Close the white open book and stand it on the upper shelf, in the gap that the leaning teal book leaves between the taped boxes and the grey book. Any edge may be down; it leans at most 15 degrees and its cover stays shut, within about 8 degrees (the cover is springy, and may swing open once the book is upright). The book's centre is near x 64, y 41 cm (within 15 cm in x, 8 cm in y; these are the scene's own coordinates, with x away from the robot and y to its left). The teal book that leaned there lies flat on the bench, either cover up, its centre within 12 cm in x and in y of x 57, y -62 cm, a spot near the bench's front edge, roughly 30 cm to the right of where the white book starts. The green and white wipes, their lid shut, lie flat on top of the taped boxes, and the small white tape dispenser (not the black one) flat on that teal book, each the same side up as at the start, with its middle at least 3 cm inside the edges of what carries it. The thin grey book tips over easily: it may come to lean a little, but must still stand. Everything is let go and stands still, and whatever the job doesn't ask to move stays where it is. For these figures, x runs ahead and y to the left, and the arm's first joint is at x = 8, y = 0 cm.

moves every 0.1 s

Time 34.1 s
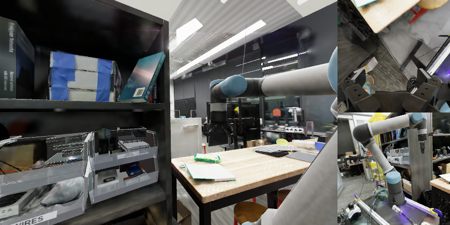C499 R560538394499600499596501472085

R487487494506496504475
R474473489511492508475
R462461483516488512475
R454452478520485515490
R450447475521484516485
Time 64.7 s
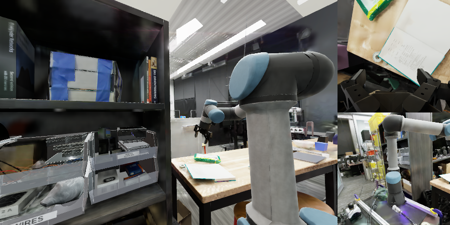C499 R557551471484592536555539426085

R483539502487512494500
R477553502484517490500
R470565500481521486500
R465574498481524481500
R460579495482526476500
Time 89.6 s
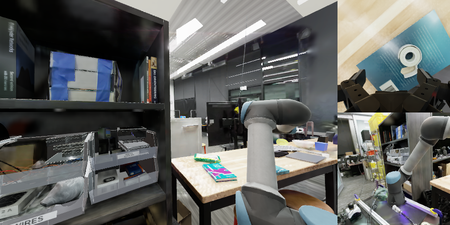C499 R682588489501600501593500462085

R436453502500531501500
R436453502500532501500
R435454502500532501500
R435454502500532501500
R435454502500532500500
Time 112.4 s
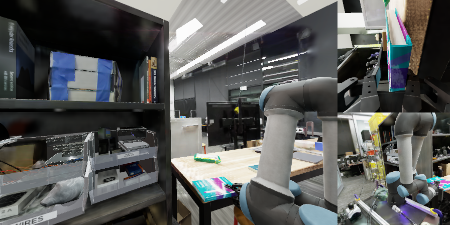C499 R580610422437505578502600495032

R500500500500500501461
R500500500500500500474
R500500500500500500478
R500500500500500500478
R500500500500500500478
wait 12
R499487499500499500490
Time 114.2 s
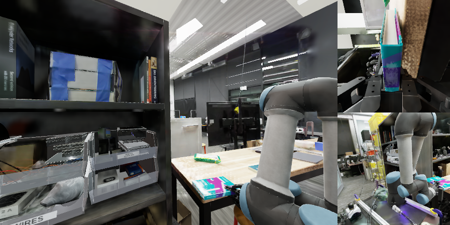C499 R580610421437505578501600495022

R499475499500498499490
R492463497498491495490
R487455495496485492490
R480451491494480488490
R475449488492477485490
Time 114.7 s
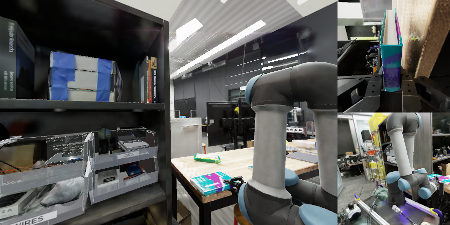C499 R578599420430510570507599493022

R472447484490476482490
R470446481488477479490
R468443477487479477490
R466441474487481475490
R464436471487484474490
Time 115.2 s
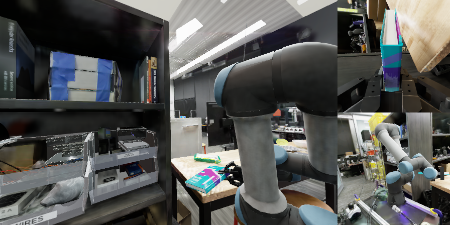C499 R568583415420533549530594485022

R463432468488486472490
R462428465490489472490
R471444472493492478490
R470441470494494478490
R469439468495495478490
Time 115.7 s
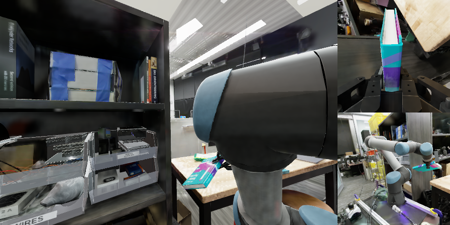C499 R558565405427558535555581481022

R466432465496495476490
R464427461497495475490
R472442469499496481490
R472440468500496481490
R472438465502496481490
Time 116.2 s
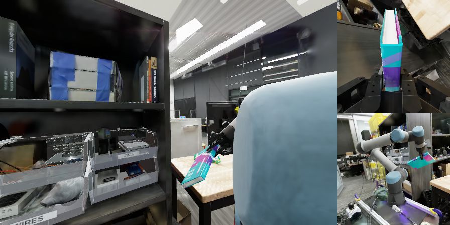C499 R549547395440574529573566481022

R470432460503495479490
R468427455505495478490
R476442464504496483490
R476441462506496483490
R476439459507495483490
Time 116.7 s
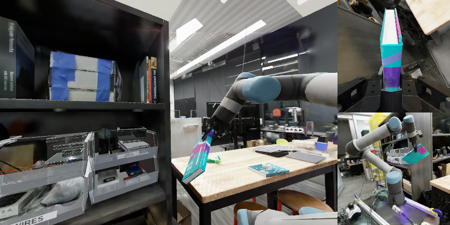C499 R540529383455585528586550487022

R475434454509495482490
R474429449511494482490
R480444460510496486490
R481442458511496487490
R481441456513496489490
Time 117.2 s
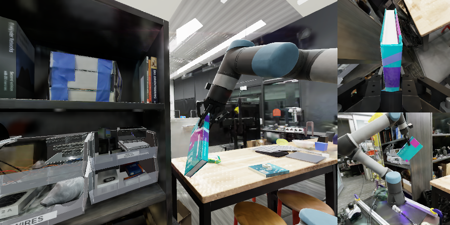C499 R534512369468589533594535496022

R480435450514495489490
R479430445516495491490
R483444457513496494490
R483442456514496495490
R480441455514495495490
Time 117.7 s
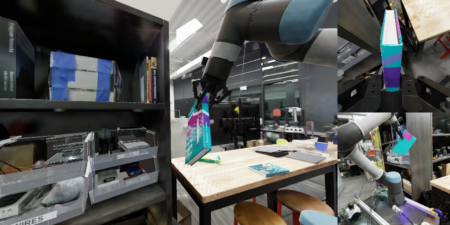C499 R528494355475586544597525505022

R476436450516494495490
R469431448517492494490
R474445459514494496490
R470444459515493496490
R464444461516492496490
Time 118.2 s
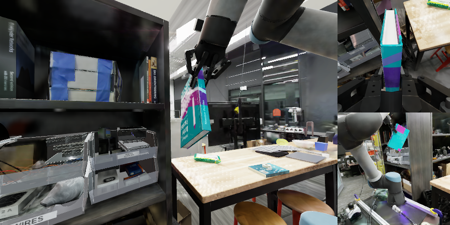C499 R520477341477581554597517515022

R456440460518492496490
R447437461520491495490
R457450470516493497490
R453450472517493497490
R448449476518494497490
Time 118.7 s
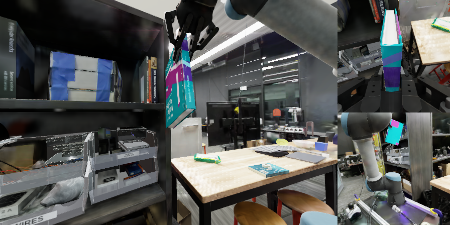C499 R506461331476571566596509526022

R440445478520494496490
R432441482523495496490
R446454487518496497490
R444453490519497497490
R441452492520497497490
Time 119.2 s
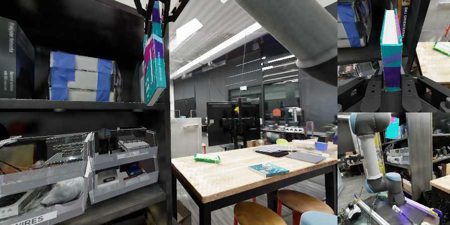C499 R489447326476558578595498531022

R434448494523497497490
R447458496519498498490
R463470497513499499490
R479481499508500500490
R490489499504500500490
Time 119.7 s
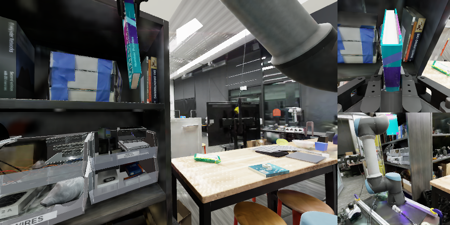C499 R474436324475545586594491532022

R496493500
R499495500
R500496501
R501498501
hold
